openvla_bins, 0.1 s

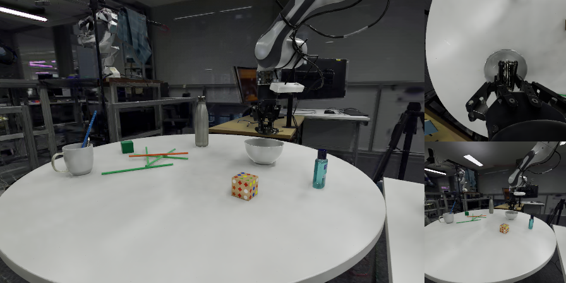R 207 -47 876, 1 97 22, -84 13 -53, 43. Camera 285, 0 -97 -23

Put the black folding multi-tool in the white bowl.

128 135 130 128 128 128 8
